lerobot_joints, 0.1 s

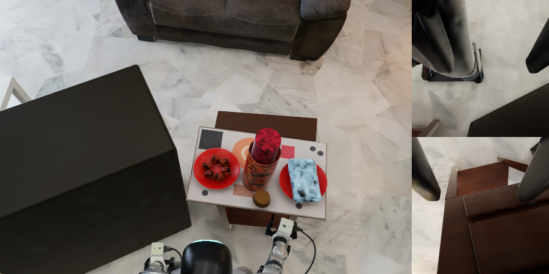R joints -15 -9 -23 69 8 -29 11, 295 -278 662, 86 -24 -45, 28 96 3, 78. L joints -10 8 10 79 2 -8 -8, 155 198 545, 41 0 -91, -4 100 -2, 78. Camera -102 -10 2057, 48 3 -88, 3 -100 -1
{"right_j1.pos": -15.3, "right_j2.pos": -9.1, "right_j3.pos": -23.0, "right_j4.pos": 69.2, "right_j5.pos": 7.6, "right_j6.pos": -28.5, "right_j7.pos": 11.4, "right_grip.pos": 100, "left_j1.pos": -9.7, "left_j2.pos": 8.1, "left_j3.pos": 10.4, "left_j4.pos": 79.0, "left_j5.pos": 2.4, "left_j6.pos": -8.1, "left_j7.pos": -7.8, "left_grip.pos": 100}

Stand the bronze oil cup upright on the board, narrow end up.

{"right_j1.pos": -14.3, "right_j2.pos": -8.9, "right_j3.pos": -22.5, "right_j4.pos": 67.4, "right_j5.pos": 7.4, "right_j6.pos": -28.0, "right_j7.pos": 11.2, "right_grip.pos": 100, "left_j1.pos": -7.3, "left_j2.pos": 7.7, "left_j3.pos": 9.2, "left_j4.pos": 72.6, "left_j5.pos": 3.1, "left_j6.pos": -4.7, "left_j7.pos": -7.4, "left_grip.pos": 100}
